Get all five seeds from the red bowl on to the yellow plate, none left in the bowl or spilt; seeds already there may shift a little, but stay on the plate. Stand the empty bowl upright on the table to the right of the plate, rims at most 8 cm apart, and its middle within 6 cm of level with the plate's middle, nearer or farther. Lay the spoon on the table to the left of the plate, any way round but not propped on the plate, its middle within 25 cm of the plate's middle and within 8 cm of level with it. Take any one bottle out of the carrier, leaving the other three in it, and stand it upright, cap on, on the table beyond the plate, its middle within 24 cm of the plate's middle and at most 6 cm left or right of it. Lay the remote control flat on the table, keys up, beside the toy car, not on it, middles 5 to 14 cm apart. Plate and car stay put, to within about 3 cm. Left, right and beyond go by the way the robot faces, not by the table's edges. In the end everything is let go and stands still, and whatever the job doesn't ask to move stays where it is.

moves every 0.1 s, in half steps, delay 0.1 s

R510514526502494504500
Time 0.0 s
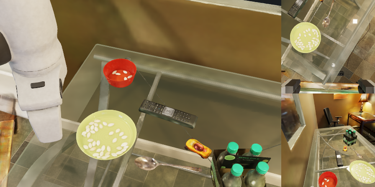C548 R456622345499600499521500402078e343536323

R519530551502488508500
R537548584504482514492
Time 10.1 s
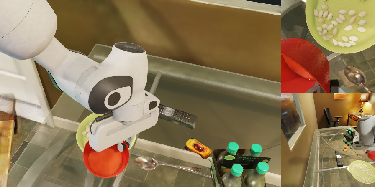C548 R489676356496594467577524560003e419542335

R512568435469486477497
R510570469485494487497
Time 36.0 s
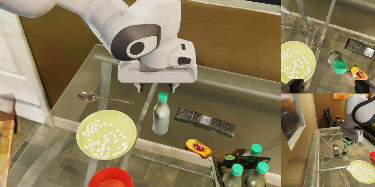C548 R509650387500600499600500498074e417541340

R488496499
R503504501
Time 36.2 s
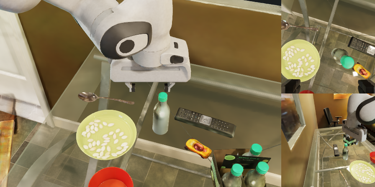C548 R506648387500600499600500498077e413539340

hold
hold
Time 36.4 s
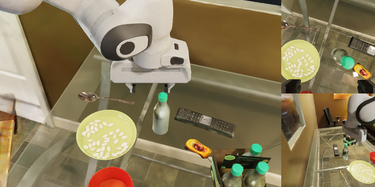C548 R506649386500600500600500497076e414539339

hold
hold
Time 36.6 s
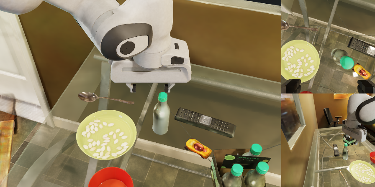C548 R507648387500600500600500498076e414539339

hold
hold
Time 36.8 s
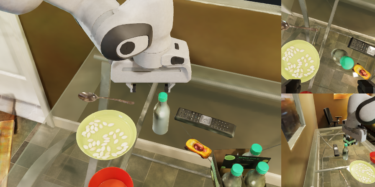C548 R507648386500600500600500498076e414539339

hold
hold
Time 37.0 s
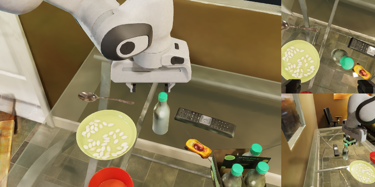C548 R507648387500600500600500498076e414539339

hold
hold
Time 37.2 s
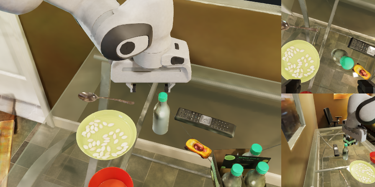C548 R507648387500600500600500498076e414539339

hold
hold
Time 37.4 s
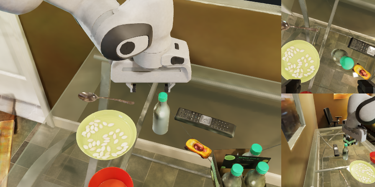C548 R507648387500600500600500498076e414539339

hold
hold
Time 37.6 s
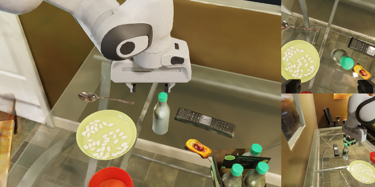C548 R507648387500600500600500498076e414539339

hold
hold
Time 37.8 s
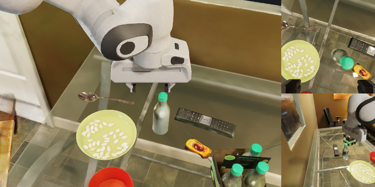C548 R507648387500600500600500498077e414539339

done
